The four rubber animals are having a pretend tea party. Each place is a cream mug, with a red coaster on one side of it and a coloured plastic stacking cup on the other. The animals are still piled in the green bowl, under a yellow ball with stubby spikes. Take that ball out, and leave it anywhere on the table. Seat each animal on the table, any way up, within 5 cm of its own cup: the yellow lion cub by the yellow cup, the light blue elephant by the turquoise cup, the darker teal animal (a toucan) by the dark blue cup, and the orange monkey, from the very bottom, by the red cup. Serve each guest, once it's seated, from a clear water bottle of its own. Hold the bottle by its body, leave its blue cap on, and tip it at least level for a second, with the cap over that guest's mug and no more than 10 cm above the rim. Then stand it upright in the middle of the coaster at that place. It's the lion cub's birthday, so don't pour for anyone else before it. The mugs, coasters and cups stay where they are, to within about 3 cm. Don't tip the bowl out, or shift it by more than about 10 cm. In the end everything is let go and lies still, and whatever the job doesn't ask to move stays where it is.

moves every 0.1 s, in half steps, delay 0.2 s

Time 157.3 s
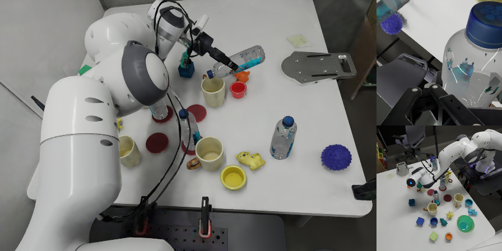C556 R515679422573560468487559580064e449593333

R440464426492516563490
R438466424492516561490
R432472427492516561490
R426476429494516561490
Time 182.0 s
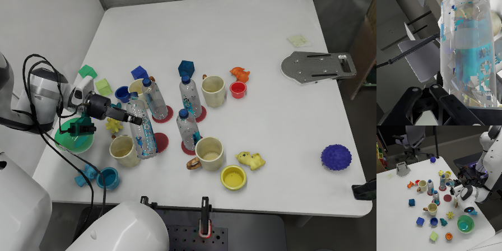C556 R438665362590533471487582556063e404554304

R501522528556516496490
R501526526556516496490
R501528526556516496490
R499532526556516498490
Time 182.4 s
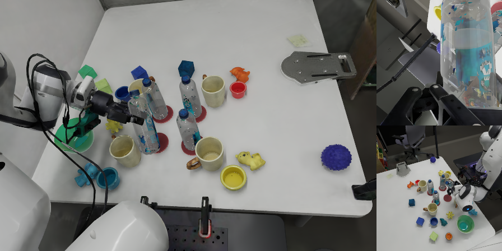C556 R439667366588540474495563577063e404554304

R496534524556516500490
R493538525556516500490
R490542523557516502490
R488548523555516502490
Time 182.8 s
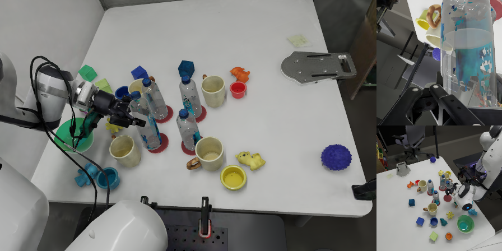C556 R439672370586547478504536593063e403554303

R490554523555516502490
R494550521542512502490
R498548516528508499490
R499546514516504498490
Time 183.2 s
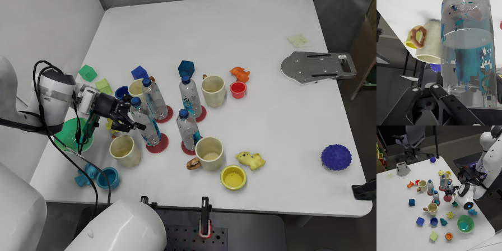C556 R437677372583553484511512599063e402554302

R499546514510500497490
R500538516506498497490
R500536516
R498534516
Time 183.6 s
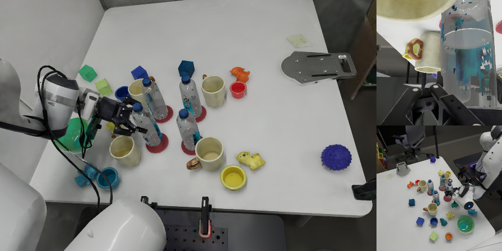C556 R437682372582555486515502599063e401555302

R498534518
R496530519
R496530519
R494532521
